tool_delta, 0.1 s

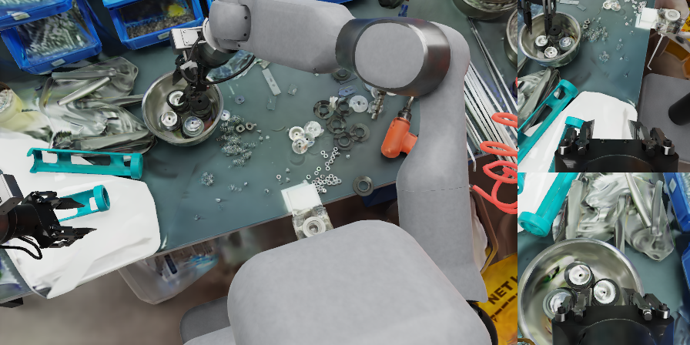R -178 1004 522, -47 88 -2, -30 -14 95, 44. L -309 889 213, 40 88 24, 52 -1 -86, 49. Camera 1076, 0 95 32, 100 0 0

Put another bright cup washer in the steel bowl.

R497489459504499494501 L500500500500500500501
